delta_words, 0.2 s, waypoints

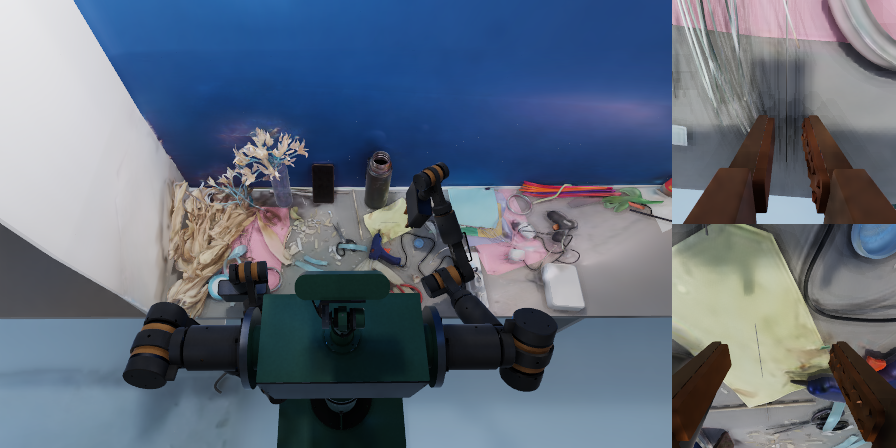R 237 1194 692, -20 98 1, -1 0 -100, 46. L -289 1248 421, -4 100 8, 100 4 4, 12. Camera 1266, -1 87 49, 100 1 0

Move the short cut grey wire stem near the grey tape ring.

R right 0 close 1 L down 2 tipaway 0 close 1
